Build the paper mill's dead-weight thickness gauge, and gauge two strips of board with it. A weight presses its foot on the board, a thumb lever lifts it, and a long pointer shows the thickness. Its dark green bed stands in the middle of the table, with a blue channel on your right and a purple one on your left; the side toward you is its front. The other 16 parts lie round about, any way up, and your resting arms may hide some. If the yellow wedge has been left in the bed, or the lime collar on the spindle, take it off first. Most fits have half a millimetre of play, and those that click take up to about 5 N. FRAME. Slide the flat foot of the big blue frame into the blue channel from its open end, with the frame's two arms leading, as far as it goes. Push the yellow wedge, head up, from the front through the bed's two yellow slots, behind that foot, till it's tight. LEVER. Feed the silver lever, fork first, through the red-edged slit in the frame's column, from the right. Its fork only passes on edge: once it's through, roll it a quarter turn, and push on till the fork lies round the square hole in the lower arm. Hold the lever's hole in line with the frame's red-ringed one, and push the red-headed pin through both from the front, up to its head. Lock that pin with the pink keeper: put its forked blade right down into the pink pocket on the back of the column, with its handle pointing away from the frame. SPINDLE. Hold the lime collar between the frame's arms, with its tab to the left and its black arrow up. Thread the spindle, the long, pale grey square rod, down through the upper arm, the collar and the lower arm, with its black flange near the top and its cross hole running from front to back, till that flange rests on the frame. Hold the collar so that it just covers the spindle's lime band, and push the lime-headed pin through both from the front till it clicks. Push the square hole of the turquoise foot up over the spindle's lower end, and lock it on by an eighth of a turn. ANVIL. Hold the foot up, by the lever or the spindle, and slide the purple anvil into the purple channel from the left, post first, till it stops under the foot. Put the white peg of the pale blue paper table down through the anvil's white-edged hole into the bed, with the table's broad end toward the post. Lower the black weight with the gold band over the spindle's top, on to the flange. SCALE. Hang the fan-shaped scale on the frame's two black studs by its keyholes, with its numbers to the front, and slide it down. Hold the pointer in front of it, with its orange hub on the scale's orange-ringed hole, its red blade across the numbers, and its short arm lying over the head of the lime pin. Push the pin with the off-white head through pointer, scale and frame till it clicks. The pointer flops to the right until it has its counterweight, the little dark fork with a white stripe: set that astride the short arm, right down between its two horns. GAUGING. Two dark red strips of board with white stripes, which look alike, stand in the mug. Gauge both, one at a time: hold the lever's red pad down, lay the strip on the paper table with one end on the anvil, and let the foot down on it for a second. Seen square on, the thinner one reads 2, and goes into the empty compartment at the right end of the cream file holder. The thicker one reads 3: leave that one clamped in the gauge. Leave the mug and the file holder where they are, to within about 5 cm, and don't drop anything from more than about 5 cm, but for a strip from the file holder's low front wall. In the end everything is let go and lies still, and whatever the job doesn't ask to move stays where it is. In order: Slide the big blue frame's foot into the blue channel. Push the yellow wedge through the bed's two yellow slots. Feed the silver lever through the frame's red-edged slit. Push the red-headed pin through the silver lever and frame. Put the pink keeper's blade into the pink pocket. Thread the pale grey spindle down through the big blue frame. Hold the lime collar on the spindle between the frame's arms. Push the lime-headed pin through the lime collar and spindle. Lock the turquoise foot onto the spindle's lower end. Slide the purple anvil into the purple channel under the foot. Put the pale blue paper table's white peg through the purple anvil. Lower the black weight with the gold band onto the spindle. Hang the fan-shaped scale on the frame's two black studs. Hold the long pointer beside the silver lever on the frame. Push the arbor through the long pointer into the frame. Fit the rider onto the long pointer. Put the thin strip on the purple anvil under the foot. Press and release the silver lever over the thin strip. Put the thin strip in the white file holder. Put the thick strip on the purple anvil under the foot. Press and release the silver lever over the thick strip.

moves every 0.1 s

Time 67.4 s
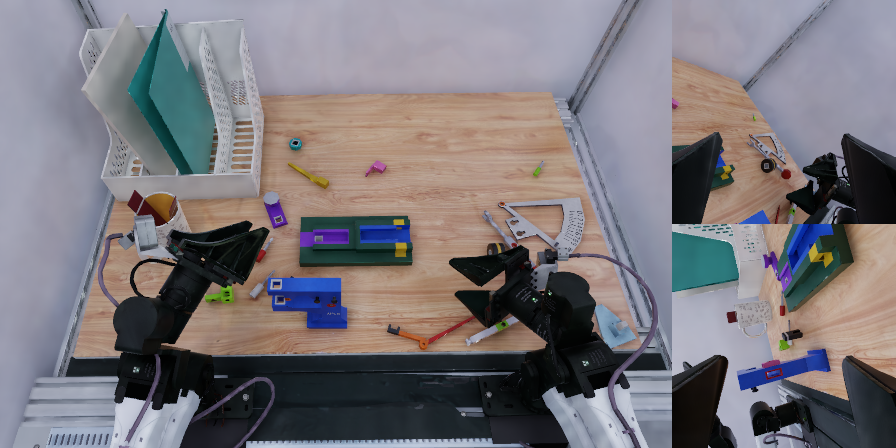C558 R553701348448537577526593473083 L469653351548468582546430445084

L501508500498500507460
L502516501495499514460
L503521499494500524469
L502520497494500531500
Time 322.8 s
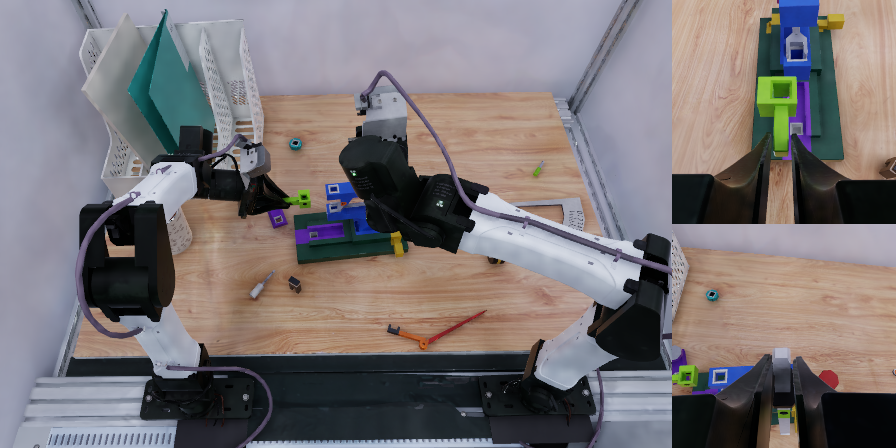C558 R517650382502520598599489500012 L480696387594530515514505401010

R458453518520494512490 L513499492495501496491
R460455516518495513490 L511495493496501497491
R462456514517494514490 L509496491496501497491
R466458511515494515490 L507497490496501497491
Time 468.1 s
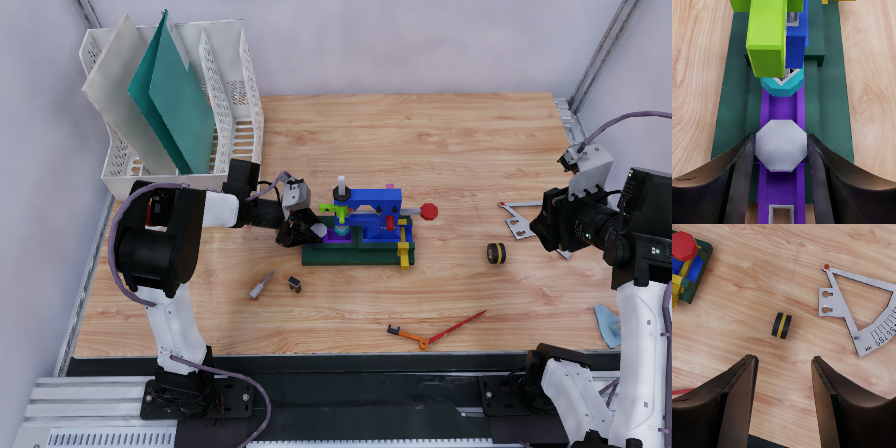C558 R589674362478557579595494530038 L495719383595531505504504400034

L507500501
L505500501
L504500501
L503500501
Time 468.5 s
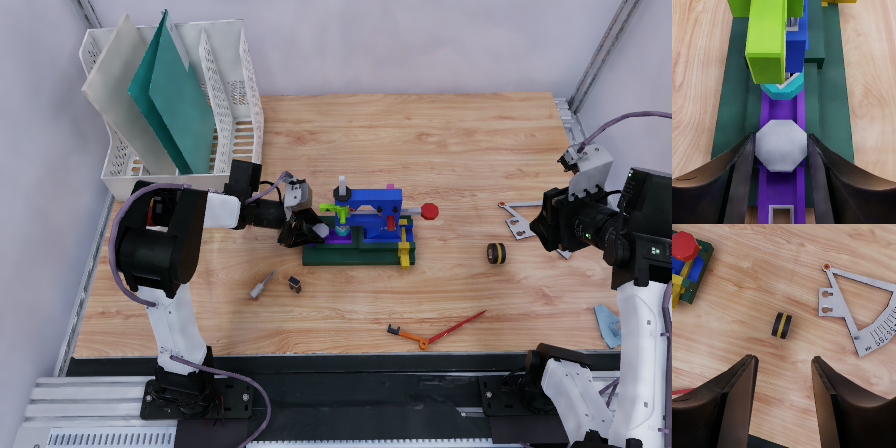C558 R589674362478557579595494530038 L496719383595530505504504400034

L503500501
L503500501
L503500501
L503500501
L503500501
L503500501
L502500501
L502500501
L503500501
L501500502
L500500502501500500490
L499500502
L499500502
L499500502501500500516
L499500502501500500516
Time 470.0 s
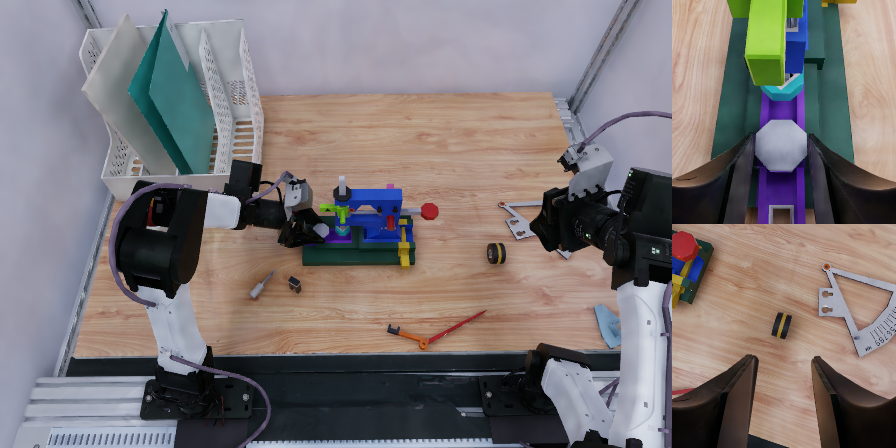C558 R589674362478557579595494530038 L497719383595530505504504400041

L499500502501500500515
L495500505
L492500508501497500500
L492500507501497500500
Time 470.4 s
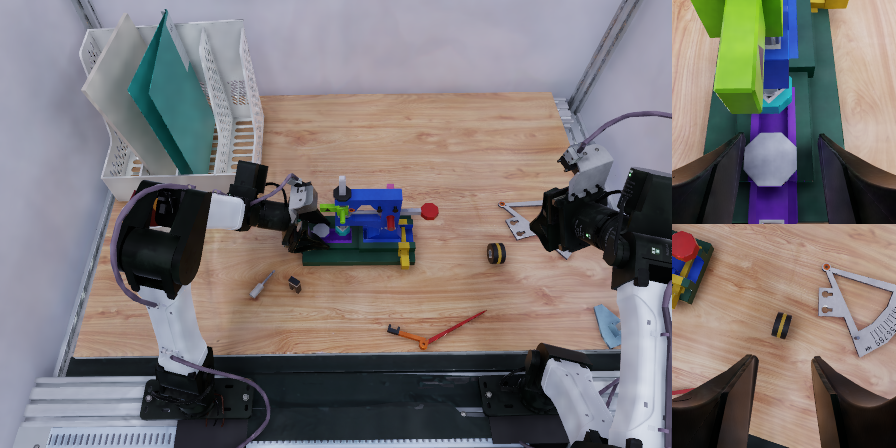C558 R589674362478557579595494530038 L498719381595530503502504400049

L493500506
L495500504
L498500502
hold
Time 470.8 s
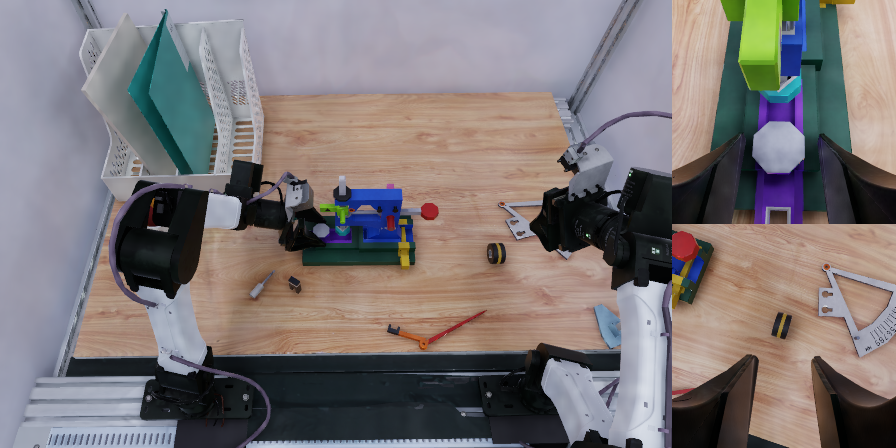C558 R589674362478557579595494530038 L497719383595530505504504400049

hold
hold
R497503502496502501462 L495500499502502499500
R494507505492504501462 L490500498504503497500
R482512511484503502474 L486500498504503497500
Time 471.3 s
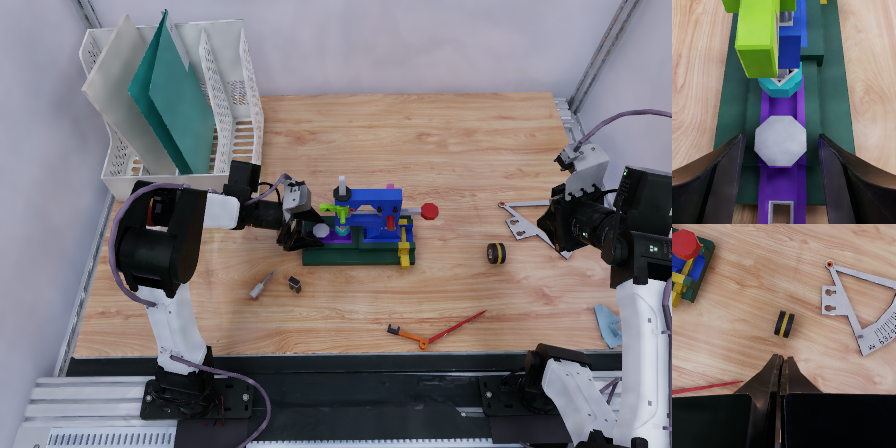C558 R587675362478560577595496531000 L495719383595530505503507400049

R473515517478502502500 L486500497502503496500
R467515521474501500500 L488500495501504496500
R465518520472501498500 L490499495501504496500
R466518517472500494500 L492497497501503496500
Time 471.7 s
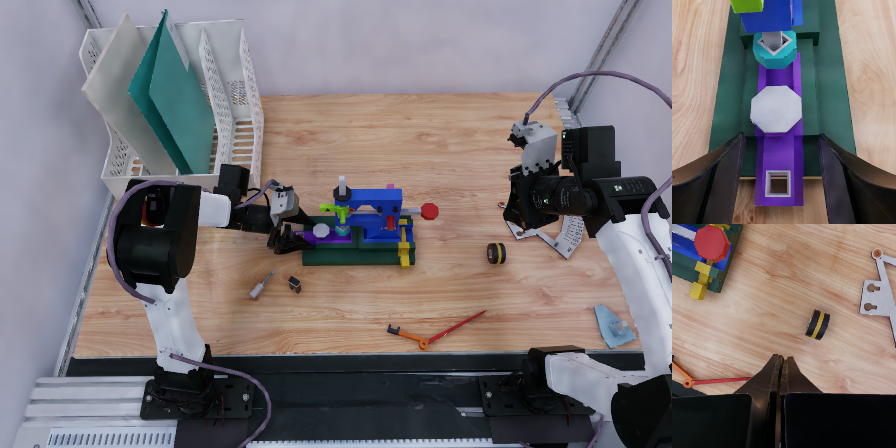C558 R574681370473577558593504537000 L490721382596528505502509400049

R466517515472500492500 L493494500501503496500
R467513514475499489500 L495492502502503496500
R468513513475498487500 L496492503501502497500
R471514511477498484500 L496493502501502497500
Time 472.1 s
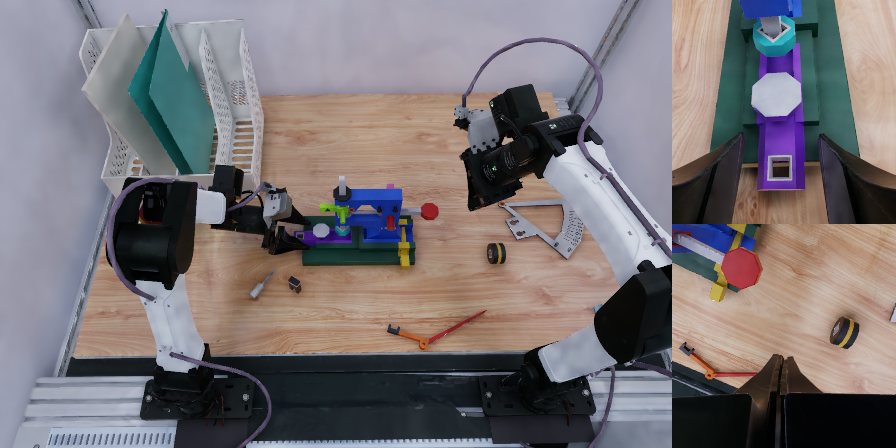C558 R561685378478591536591506541000 L488721382596526504501512401049

R473513509478497483500 L497493502500502497500
R477511507482497483500 L498492503500502497500
R480509505484497484500 L498492503500501497500
R486506502488497486500 L499492502
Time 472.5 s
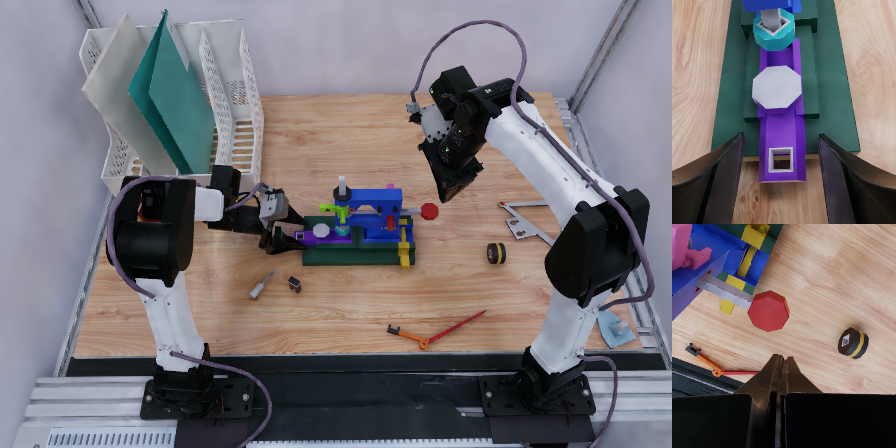C558 R550689385488597521589500546000 L487721382597525504500513401049

R490504500491498488500 L500492502
R495504498494499491500 L500492502
R497504498496500493500 L500492502
R500508497497500495500 L500492502
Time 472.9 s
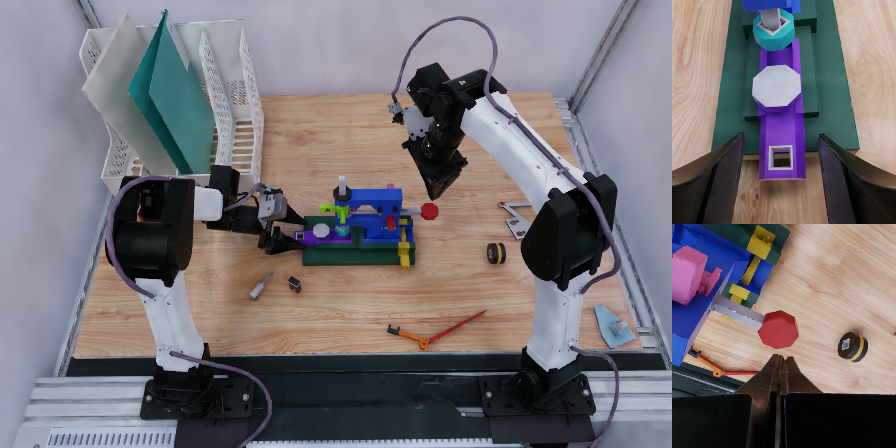C558 R547691387493598518588497548000 L486720382597525504500513401049

R501512497498500496500 L500493502
R502514494497500496500 L500496501
R504518492497500496500
R504514491497500496500
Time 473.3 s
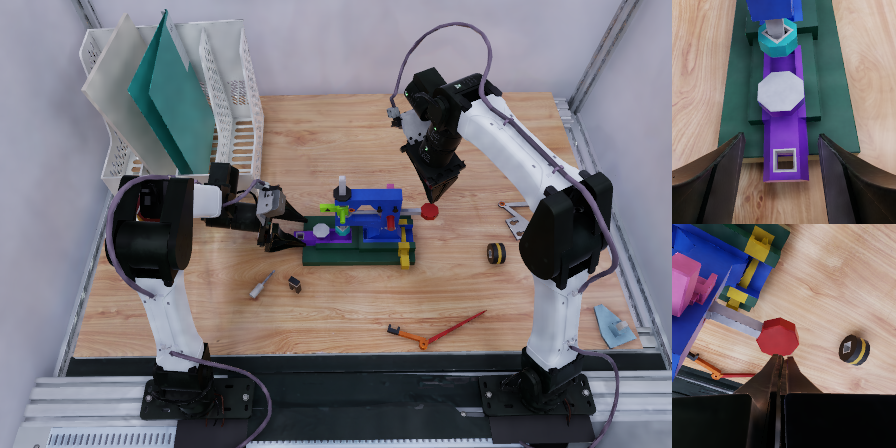C558 R547694386494599516588497548000 L486719383597523503500512401049

R503510493498500496500 L499500501501500500500
R502503495499500497500 L498500501
R502501495500500497500 L498500501
R502501494499500497500
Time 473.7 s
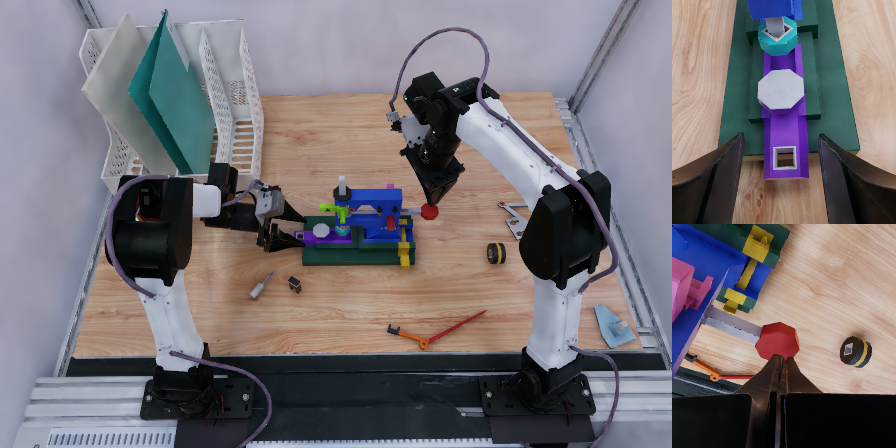C558 R547695386495599516588497548000 L486719383597523503500513401049

R502501494499500497500
R502501494499500497500 L499500501
R503500494
R503500495 L499500501500501499500
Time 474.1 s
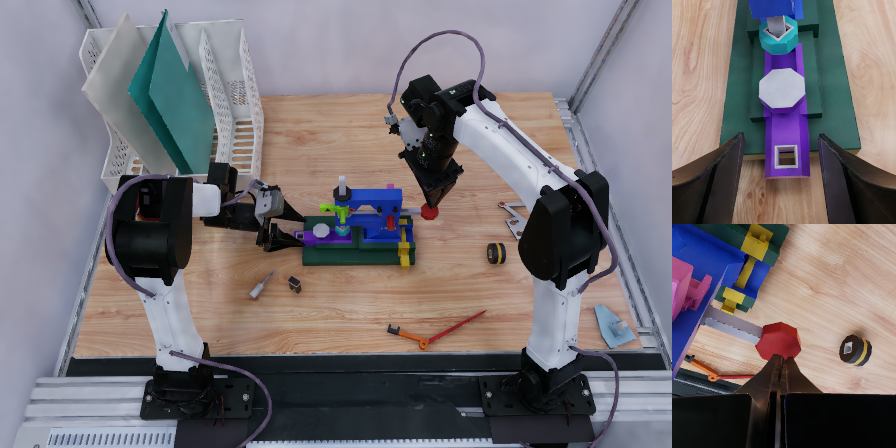C558 R547696386497599515587495548000 L486719383597523503500513401049

R503498497 L499501500
R502497497
R501497497 L499500498
R501497498 L499499499500500500460
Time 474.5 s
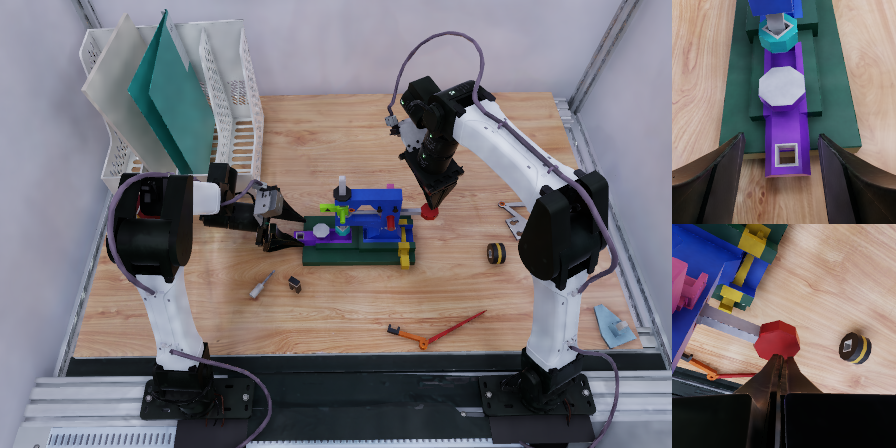C558 R548696385498599515588495548000 L485719383597522502499513401044

R501497498 L499499500501500500460
R500497499 L499499501501500500462
R500497500 L500499501501500500491
hold
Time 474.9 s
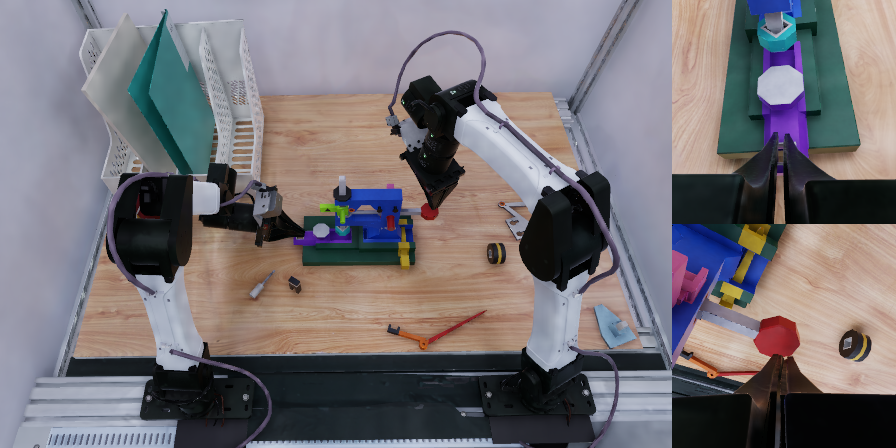C558 R548696385498599515588495548000 L485719383597522502499513401000

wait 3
L501499501
L503499501
L504500501
L505500501
L506501499
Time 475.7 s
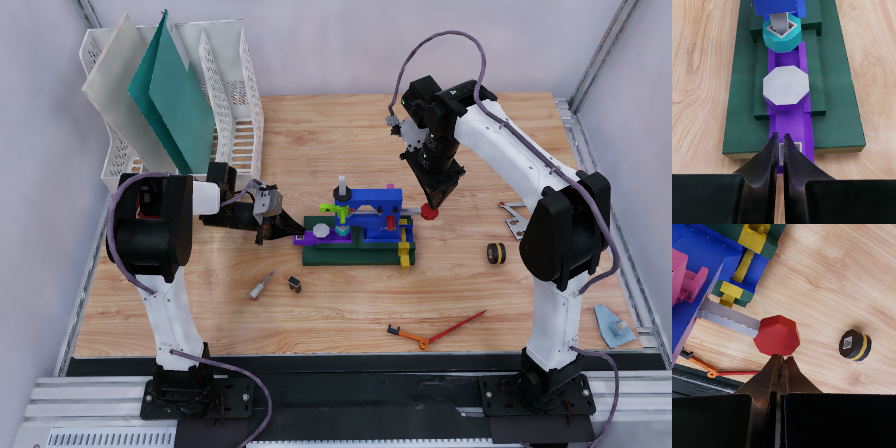C558 R548696385498599515588495548000 L485719384597522503500514401000

L506501497
L505502495
L506503493
L507503491
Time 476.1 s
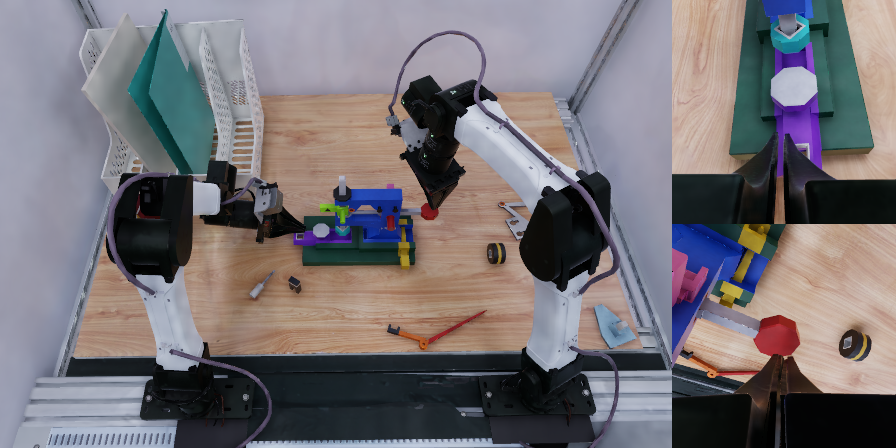C558 R548696385498599515588495548000 L486719385597522504501515401000

L507503490
L506502491
L504501492
L504500493
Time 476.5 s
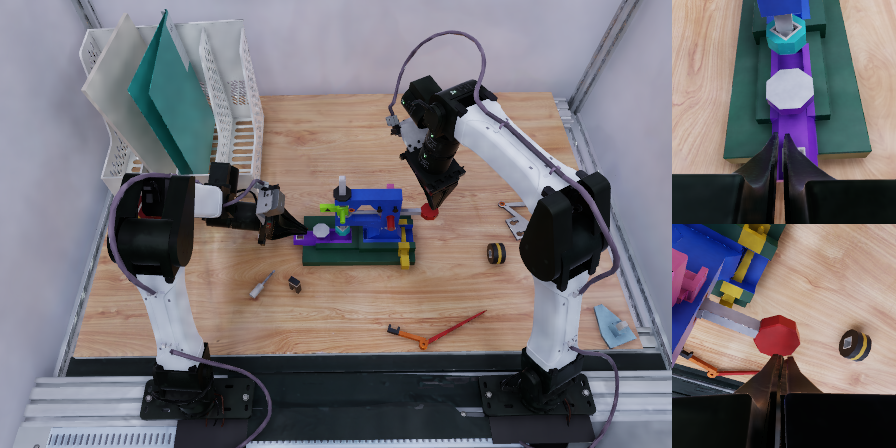C558 R548696385498599515588495548000 L486720385598522504501514401000

L503500493
L503500493
L503500494
L502499497
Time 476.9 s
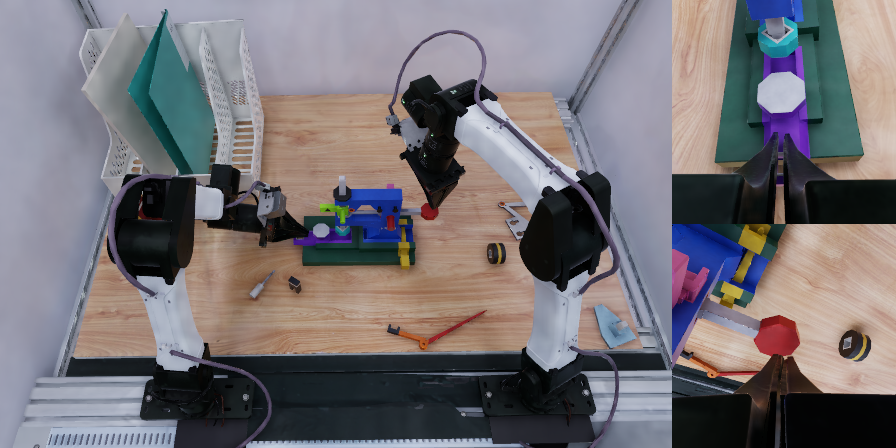C558 R548695385498599515588495548000 L487720383598522503500513401000

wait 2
L499502501
L499502500
L499502500
L499502500
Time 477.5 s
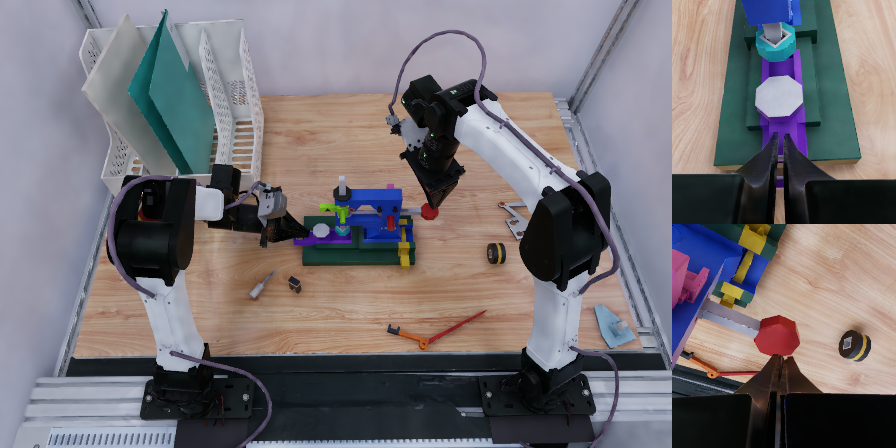C558 R548695385498599515588495548000 L488719383598522503500513401000

hold
hold
hold
hold
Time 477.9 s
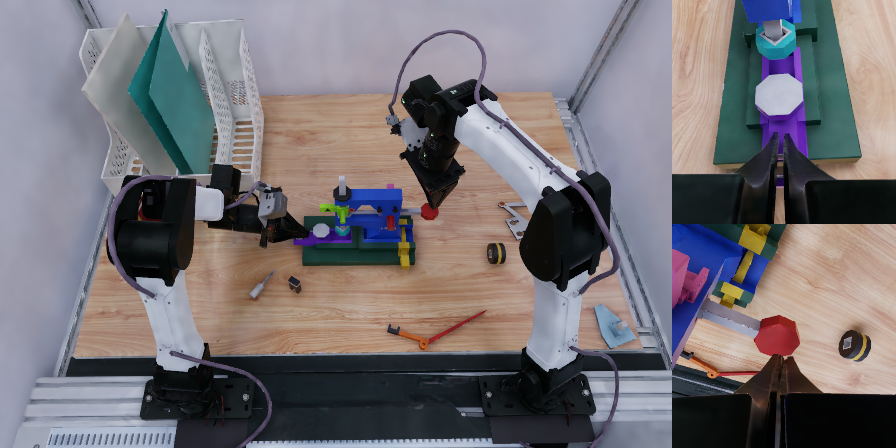C558 R548695385498599515588495548000 L487720383597522503500513401000

hold
R499506501
R498510502500500501500
R498511502
R499513501
R501516499
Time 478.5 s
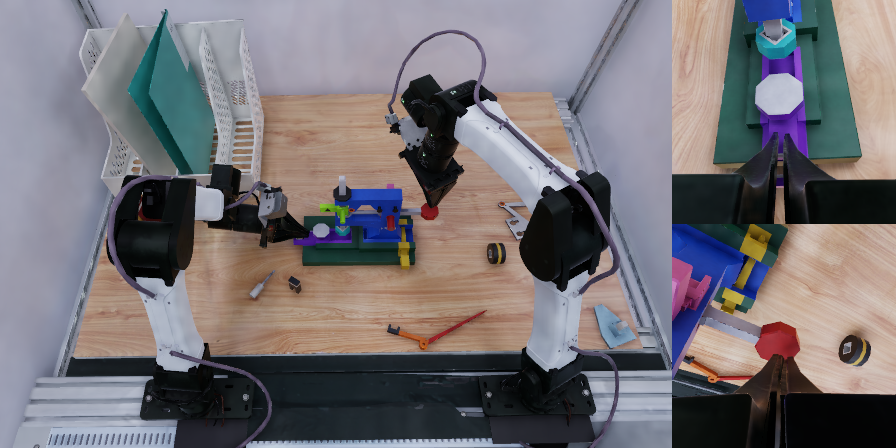C558 R547696386497599516588495548000 L487720383597522503500513401000

R501517497
R501516497
R501515498
R501514498499500499500
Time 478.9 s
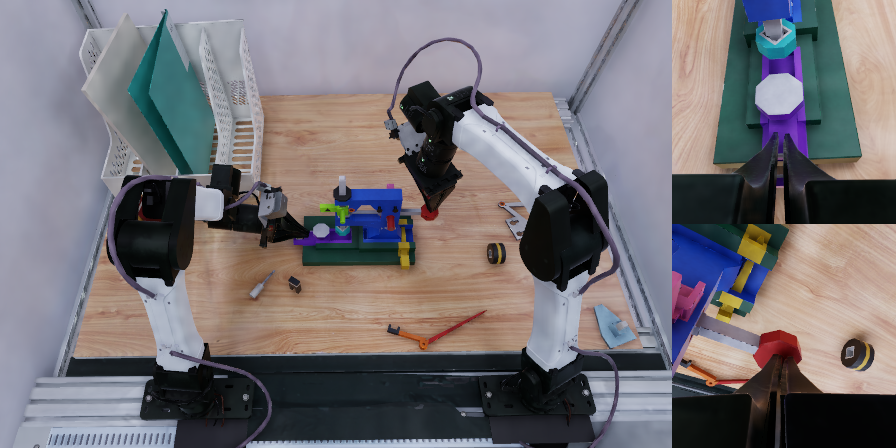C558 R547699386497599515588495548000 L487720383597522503500513401000

R501513498
R501513497498500499500
R502513497
R502512497
R502513496
R502512496
